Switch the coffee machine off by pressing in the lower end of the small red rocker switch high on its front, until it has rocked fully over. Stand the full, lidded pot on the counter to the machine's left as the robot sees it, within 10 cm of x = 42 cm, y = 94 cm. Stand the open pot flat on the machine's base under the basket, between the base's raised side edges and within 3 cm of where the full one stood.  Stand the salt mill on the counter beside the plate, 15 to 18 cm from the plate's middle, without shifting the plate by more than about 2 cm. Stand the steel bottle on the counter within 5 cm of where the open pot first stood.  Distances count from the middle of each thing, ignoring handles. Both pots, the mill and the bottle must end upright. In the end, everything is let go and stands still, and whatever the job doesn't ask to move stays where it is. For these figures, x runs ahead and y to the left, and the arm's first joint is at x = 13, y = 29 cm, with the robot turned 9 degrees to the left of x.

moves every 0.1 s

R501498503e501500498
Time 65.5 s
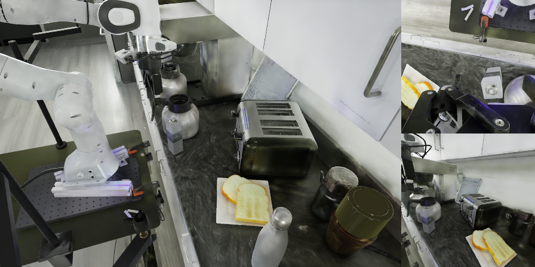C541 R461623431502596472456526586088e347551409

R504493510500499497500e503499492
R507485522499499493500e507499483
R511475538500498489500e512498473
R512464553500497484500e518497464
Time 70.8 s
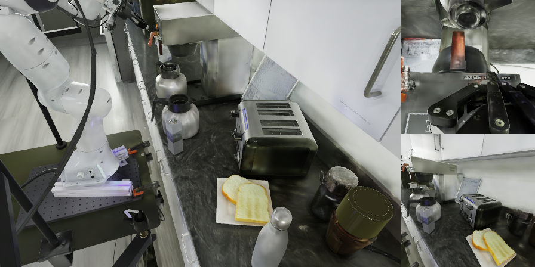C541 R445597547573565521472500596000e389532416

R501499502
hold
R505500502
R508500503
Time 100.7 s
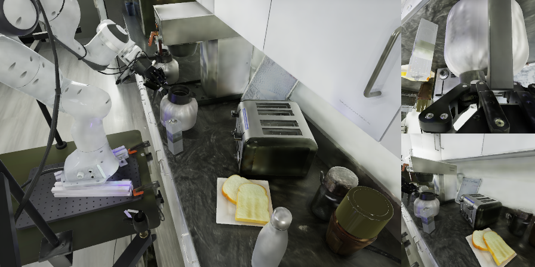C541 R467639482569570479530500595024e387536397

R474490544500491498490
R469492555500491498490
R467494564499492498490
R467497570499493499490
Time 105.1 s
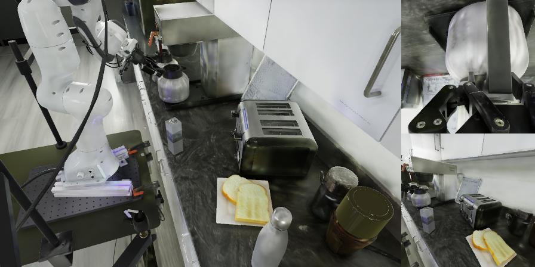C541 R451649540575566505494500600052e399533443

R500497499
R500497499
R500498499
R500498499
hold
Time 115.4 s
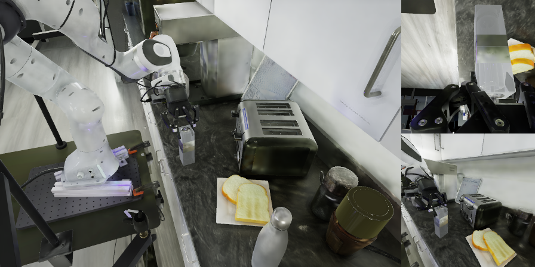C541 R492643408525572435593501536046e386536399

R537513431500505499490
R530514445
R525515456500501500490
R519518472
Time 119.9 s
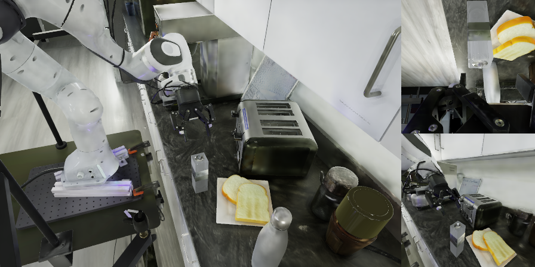C541 R501636398525570433595497532073e387535400

R534475441500503504500
R543474431499502503500
R549476427498501502500
R553478424496500502500
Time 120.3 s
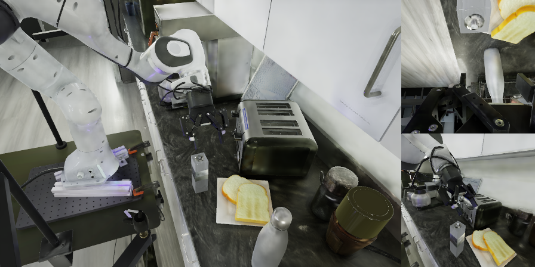C541 R511628380522571433596497529073e390535401

R554480424494500502500
R556481423493499502500
R557483422492498502500
R558483421491497502500
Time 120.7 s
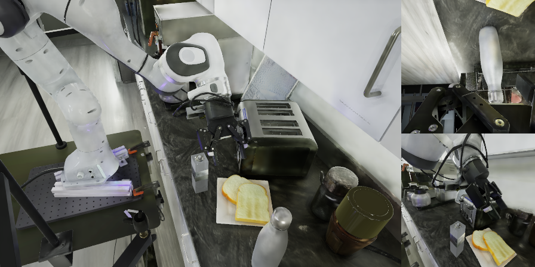C541 R525623359523569432596496529073e400533406

R555485424491497502500
R552486429491498502500
R544489443492498502500
R537492456492499502500
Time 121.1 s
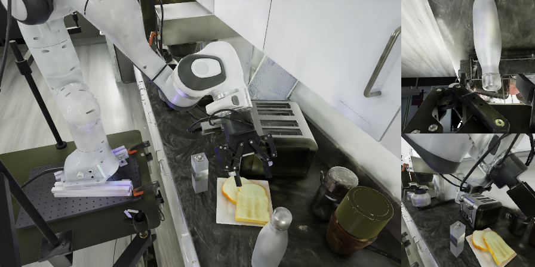C541 R536620341525565429595497531073e415533416

R527495472494499502500
R519497483496499502500
R513497490498499502500
R509497492
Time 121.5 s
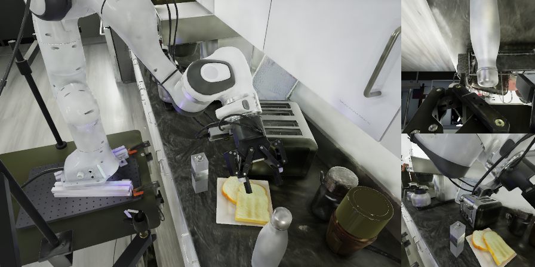C541 R541620337525562426595499531073e423534421

R507497493
R506497493
R505497494
R504499497
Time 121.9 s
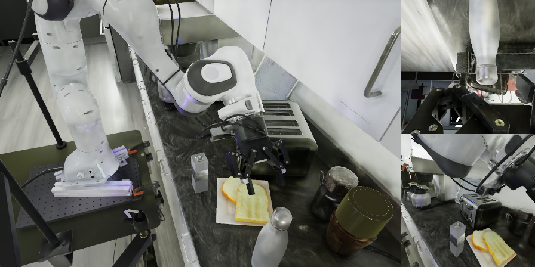C541 R542619336525563426595499532073e424535421

R503500499
hold
hold
hold
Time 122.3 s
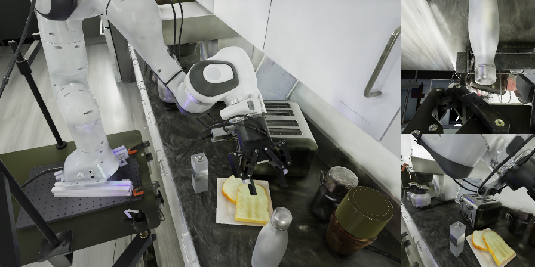C541 R543619335525562426595500532073e425535422

hold
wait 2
R501504495
R503509489
R507519477
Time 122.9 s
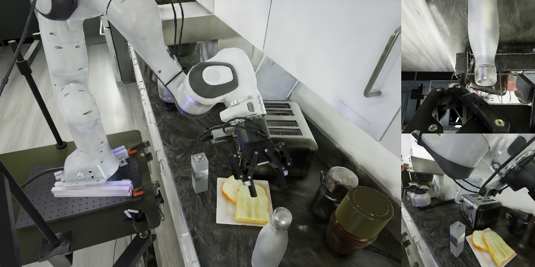C541 R543620334525563427595499532073e427536422

R511527467
R514532462
R517534460497500501500
R517531467497500501500
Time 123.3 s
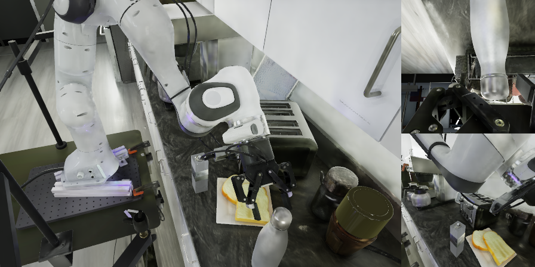C541 R545628324526564427595498532073e437541424

R516526474
R513517485
R510508493
R507503498
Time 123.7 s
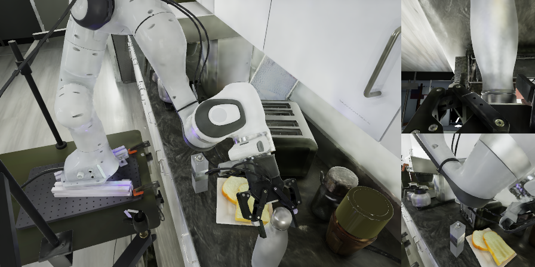C541 R547633318525562426595500532073e445546424

R505501500
R504501501
R503502501
R502502501
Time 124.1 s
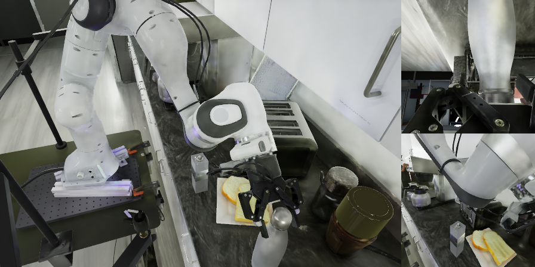C541 R548633318526562426595499532073e446546424

R501502500
R500501500500500501460
R500501500500500501460
R500500500500500501460
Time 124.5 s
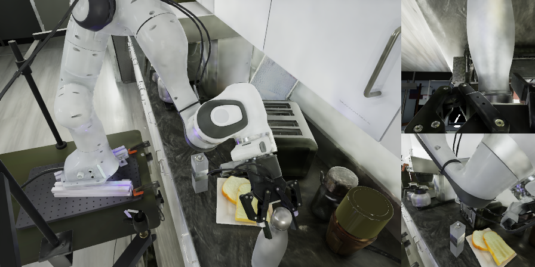C541 R549633318526562426595500533057e446546423

R499500499500501500460
R499500499500501500460
R499500499500501500460
R499500499500501500460
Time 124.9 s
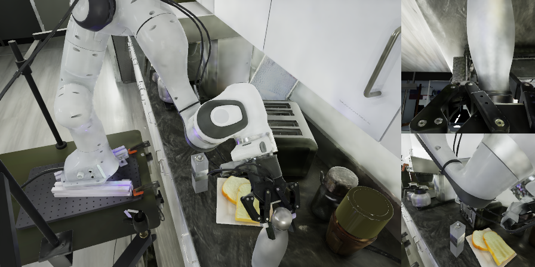C541 R549633318526563426595499532048e446546423

R499500499500500500460
R499494500
R499488500
R499477500
R499466500
R499462501
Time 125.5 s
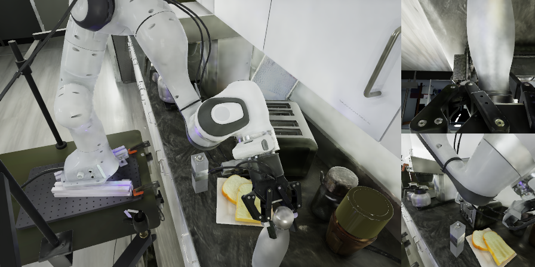C541 R549630317525562426595500532048e445545423

R499463503
R497472504
R497481504
R497488504
